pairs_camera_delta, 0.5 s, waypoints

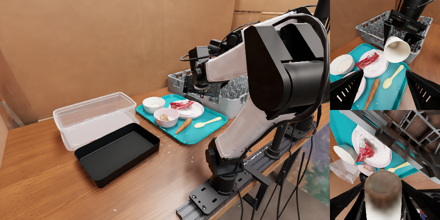R 217 -104 832, -43 87 24, 87 47 -15, 65. L 154 -88 719, 22 4 97, 96 16 -23, 89. Camera 475, -1 -87 -50

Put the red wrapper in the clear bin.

R: position x=+69 y=-55 z=+53 rotation rx=+15.8 ry=-9.7 rz=-5.1 grip=-41 | L: position x=-29 y=+3 z=+41 rotation rx=-12.0 ry=-1.9 rz=+13.3 grip=-9
